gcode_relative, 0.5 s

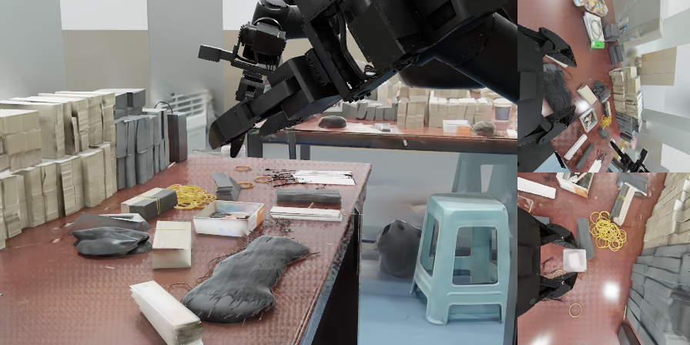R 434 -136 79, 26 6 -96, 24 -97 1, 56. L 270 429 208, 75 -36 -56, -41 -91 3, 92. Camera 46 1201 354, 23 -95 -23, -97 -24 0

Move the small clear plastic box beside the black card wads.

T1 G91 G1 X-64.3 Y114.7 Z-3.9 A-0.2 B-0.3 C-4.2 S44.8
